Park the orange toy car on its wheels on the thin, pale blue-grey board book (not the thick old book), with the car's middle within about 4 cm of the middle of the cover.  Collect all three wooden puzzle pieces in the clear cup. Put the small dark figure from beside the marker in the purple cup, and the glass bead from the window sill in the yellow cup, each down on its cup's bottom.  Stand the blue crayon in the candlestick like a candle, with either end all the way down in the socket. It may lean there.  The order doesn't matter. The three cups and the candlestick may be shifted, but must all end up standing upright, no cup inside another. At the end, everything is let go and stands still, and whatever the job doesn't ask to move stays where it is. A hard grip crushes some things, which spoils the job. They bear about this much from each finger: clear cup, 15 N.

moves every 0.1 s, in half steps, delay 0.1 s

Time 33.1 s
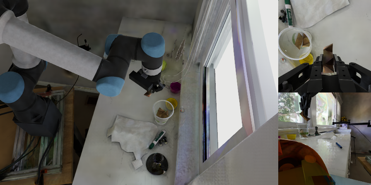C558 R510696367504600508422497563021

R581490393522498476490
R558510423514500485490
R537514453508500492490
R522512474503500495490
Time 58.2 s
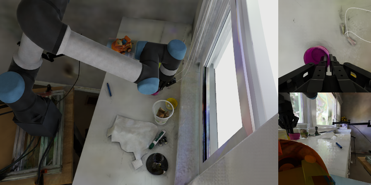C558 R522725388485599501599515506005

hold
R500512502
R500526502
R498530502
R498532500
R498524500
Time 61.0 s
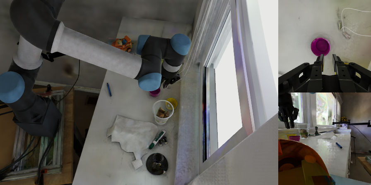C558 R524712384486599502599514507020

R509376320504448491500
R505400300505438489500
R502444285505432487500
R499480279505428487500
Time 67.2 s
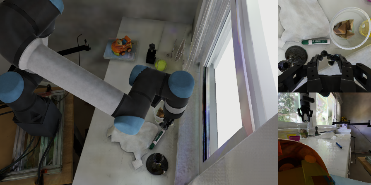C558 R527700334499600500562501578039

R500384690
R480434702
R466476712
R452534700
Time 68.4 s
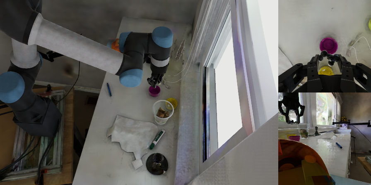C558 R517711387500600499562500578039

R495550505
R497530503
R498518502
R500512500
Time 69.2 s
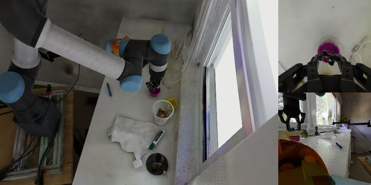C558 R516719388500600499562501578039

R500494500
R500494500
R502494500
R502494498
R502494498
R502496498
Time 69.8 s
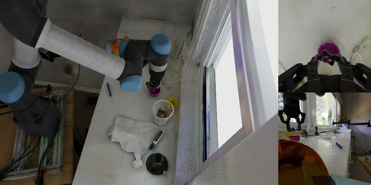C558 R516719388499600499562501578039

R502496500
hold
hold
R502516498
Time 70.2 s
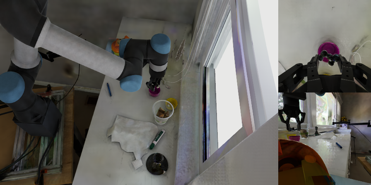C558 R516719388500600499562501578039

R502534498
R502544498
R500550500
R498542500502500500518
R496532499502500500518
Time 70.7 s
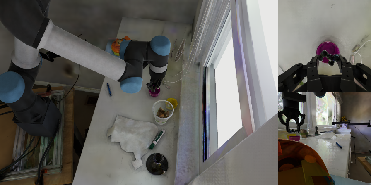C558 R517722388500600499562500578039

R494524499502500500518
R494518499502500502518
R494516499500500502512
R494514499
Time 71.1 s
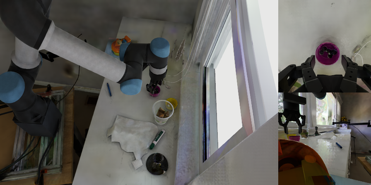C558 R517724388501600500562499578057

R496512499
R496508499
R498506500
hold
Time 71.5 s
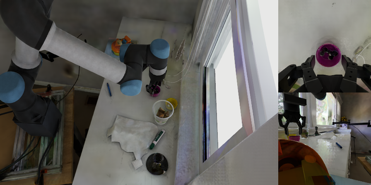C558 R517725388500600500562500578057

hold
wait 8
R492478498502502500500
R484460499
R446454494519514506473
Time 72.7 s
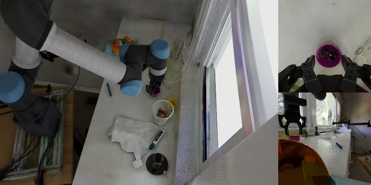C558 R516725388500600500562500578057

R410454491534524512473
R364466487556542523473
R330476483573554532475
R305490484582562545490
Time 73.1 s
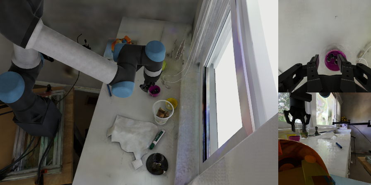C558 R507720387496599512569494572035

R290500485589566554500
R296510488586564558500
R304516490581560561500
R329522496566548553500
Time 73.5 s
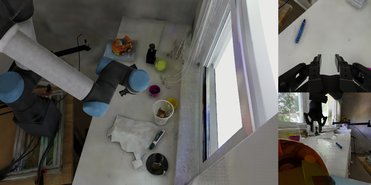C558 R483721385484586548587489549030

R352528501554538544500
R389530504538526531500
R418532509524516520500
R449526507514510511500
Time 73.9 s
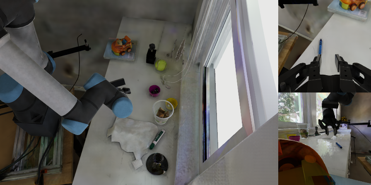C558 R465724384479569570595497531030

R470518506508504508500
R483512504505502505500
R491508502
R494504501
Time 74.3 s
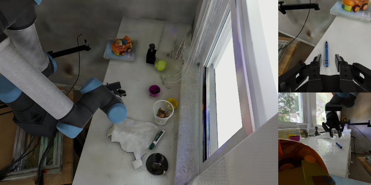C558 R460726385478565573596499529030

R496504501
hold
hold
hold
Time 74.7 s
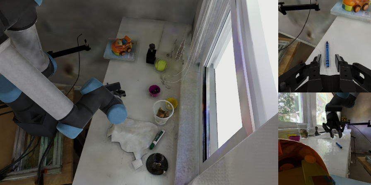C558 R460726385478564574596500529030

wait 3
R499514506
R495528511
R495536513
R495538515
R495532513
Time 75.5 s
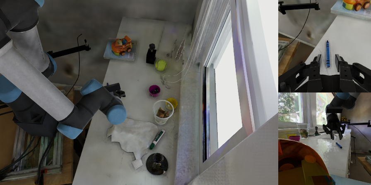C558 R459729386478564574596500529030

R497526512
R498518508
R499510506
R499506504498500500470
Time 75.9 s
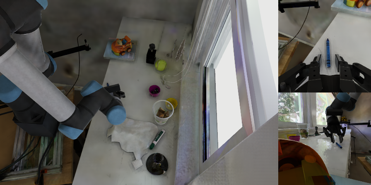C558 R459732387478564574596500528030

R499504504498500500470
R501502504498500500470
R502500502498500500471
R502500502500500500486
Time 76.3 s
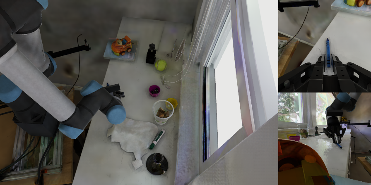C558 R458733388478564574596500528011

R500498500500500498493
R500498500500500498493
R500498498500500498493
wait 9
R504474493
R507454487
R531428450481502502492
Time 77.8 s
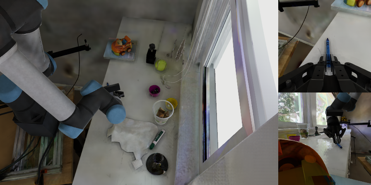C558 R458733388478564573596500528008

R558410412465504503492
R583400373438508503492
R602396344417512504492
R613396328401516503492
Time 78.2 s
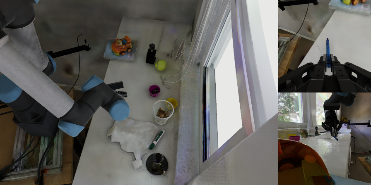C558 R464724380478573565596505527008

R620398317391518501492
R625398312388520496492
R628400309385522493492
R630402305386522489492
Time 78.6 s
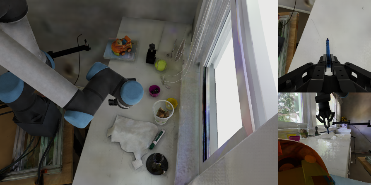C558 R477714359479593530597516517008

R630402305384522487492
R633406304387522484492
R633410304387522482492
R627416311394520479492
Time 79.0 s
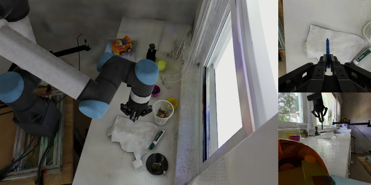C558 R492703335484598485599516500008

R624422316398518478492
R611436336420514483492
R599450354437512486492
R578470386459508491492
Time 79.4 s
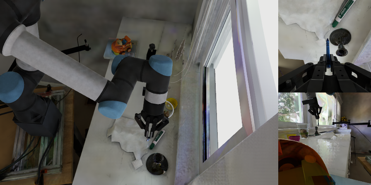C558 R507695314489585448599505488008

R558488412475504494492
R537496441486502497492
R521500462494502499492
R511500478
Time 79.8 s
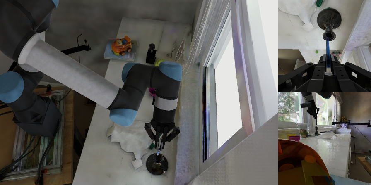C558 R515693303491577437599500486008

R505498485
R502496490
R502496492
R499496494
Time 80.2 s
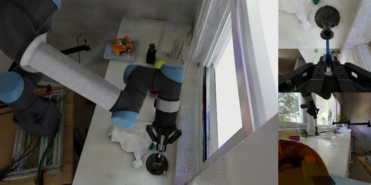C558 R516693301491577437599500485008

R499498496
hold
hold
hold
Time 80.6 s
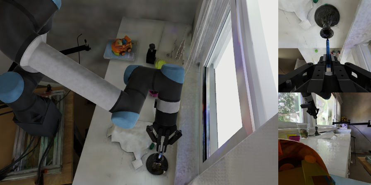C558 R516692300490577437599500485008

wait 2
R498514502
R498526502
R498540502
R498548502
R498550502
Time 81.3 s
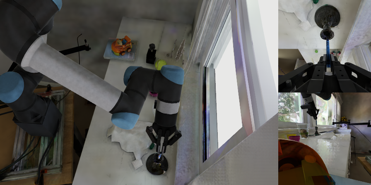C558 R516695300490577437599500485008

R498546502
R500534502
R500524502
R500514502
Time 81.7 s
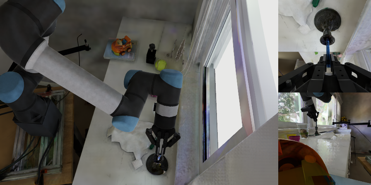C558 R516700300490577437599500485008

R500510502
R500506502
R500504502
hold
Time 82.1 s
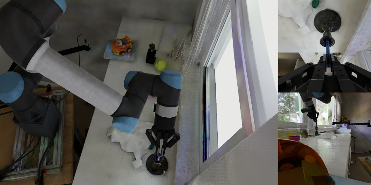C558 R516701300490577437599500485008

hold
hold
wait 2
R500500500500500500524
R500500500500500500524
